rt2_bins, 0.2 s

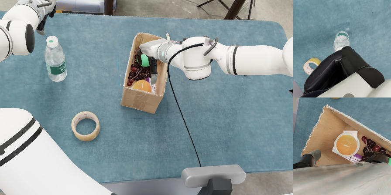R 458 53 150, -35 15 -92, 90 32 -29, 92, tips -7 78 136, -19 155 148, -16 82 75, -38 83 72, -49 78 67. L 526 353 286, 0 0 -100, 95 -31 0, 59, tips 6 82 127, 31 133 149, 25 75 72, 42 70 77, 58 68 66. Camera 9 204 880, 43 -17 -89, -7 -99 15

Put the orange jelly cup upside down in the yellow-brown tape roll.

0 128 128 117 128 128 128 41 128 128 128 128 128 128 128 128 128 128 128 128 128 128 128 128 128 128 128 128 128 92 128 128 128 128 128 128 128 128 128 128 128 128 128 128 128
